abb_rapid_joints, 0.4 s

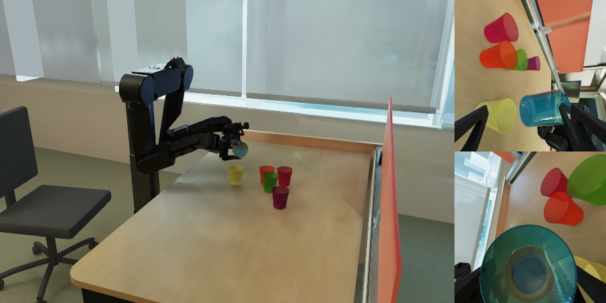R joints 3 -13 23 -111 -39 -23 50, 374 69 181, 63 67 -39, 8 -56 -83, 74. L joints -10 5 20 122 64 18 -66, 348 185 186, 77 -54 -32, 12 -38 92, 94. Camera 935 -1673 843, -32 88 -34, 94 34 0
T_ROB_R: MoveAbsJ [3.3,-12.9,22.7,-110.6,-38.8,-22.7,50.0], vmax, fine, tool0;
T_ROB_R: g_MoveTo 74.5;
T_ROB_L: MoveAbsJ [-10.0,5.4,19.8,121.7,63.8,17.6,-66.1], vmax, fine, tool0;
T_ROB_L: g_MoveTo 94.3;

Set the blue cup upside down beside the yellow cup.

T_ROB_R: MoveAbsJ [4.3,-12.1,20.7,-109.4,-55.0,-22.1,44.7], vmax, fine, tool0;
T_ROB_R: g_MoveTo 71.5;
T_ROB_L: MoveAbsJ [-11.5,8.7,23.0,123.0,71.3,23.0,-69.5], vmax, fine, tool0;
T_ROB_L: g_MoveTo 94.1;
